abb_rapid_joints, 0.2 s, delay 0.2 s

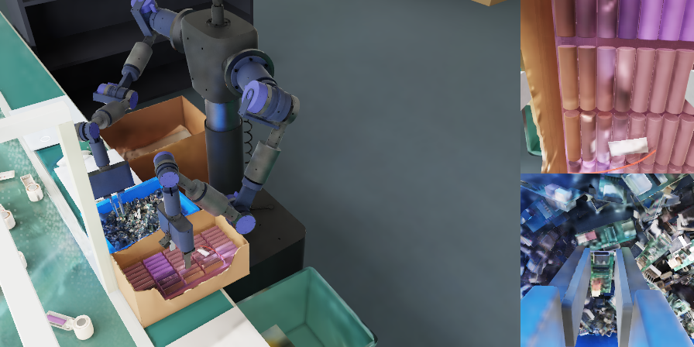R joints 158 -110 -102 -34 19 90 137, 483 155 106, 0 30 -95, -100 9 3, 14. L joints 58 81 -92 -109 -11 140 -20, 416 489 136, 2 3 -100, 4 -100 -3, 90. Camera 822 1504 1324, -45 -64 -63, -82 58 0
T_ROB_R: MoveAbsJ [157.8,-110.4,-102.5,-33.9,19.0,90.3,137.0], vmax, fine, tool0;
T_ROB_R: g_MoveTo 14.1;
T_ROB_L: MoveAbsJ [58.4,80.8,-91.7,-109.1,-11.1,139.8,-20.1], vmax, fine, tool0;
T_ROB_L: g_MoveTo 89.6;

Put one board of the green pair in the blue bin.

T_ROB_R: MoveAbsJ [158.0,-110.5,-102.8,-33.2,19.4,89.8,136.9], vmax, fine, tool0;
T_ROB_R: g_MoveTo 11.9;
T_ROB_L: MoveAbsJ [58.3,81.0,-91.5,-108.9,-11.0,139.8,-20.2], vmax, fine, tool0;
